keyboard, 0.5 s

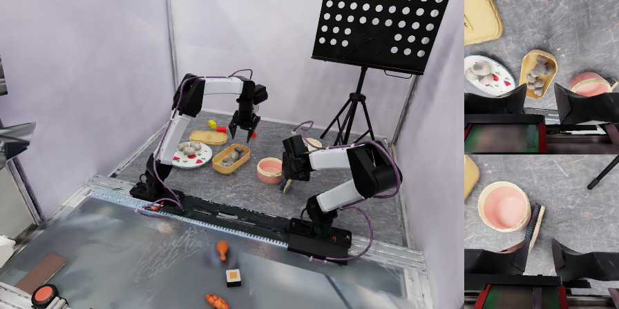R 240 751 966, 11 63 77, 99 0 -13, 51. L 42 706 1179, -2 97 25, 94 11 -32, 61. Camera 817, 0 56 83, 100 0 0

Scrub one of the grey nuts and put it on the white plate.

R> a22 f28 w8 e12 x1 L> x1
